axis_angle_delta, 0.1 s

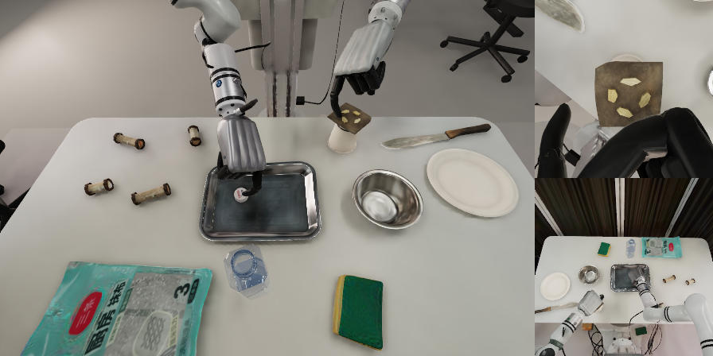R 467 -85 56, 0 0 -100, 82 57 0, 53, tips -38 85 128, -52 128 140, -39 71 78, -49 76 61, -64 78 50. L 304 166 131, 1 1 -100, 71 -71 0, 98, tips 29 69 142, 39 156 143, 33 73 79, 47 77 69, 61 81 58. Camera 719 7 469, -53 -6 -84, -5 100 -4

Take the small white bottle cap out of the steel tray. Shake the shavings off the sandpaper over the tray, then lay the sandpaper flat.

right position: 0.6 0.4 -2.2; rotation: 0.15 0.73 0.67 0.4; gripper: 5.0; thumb: 0.0 0.0 0.0
left position: 0.1 -0.2 -2.3; rotation: -0.27 0.64 -0.71 0.2; gripper: 9.5
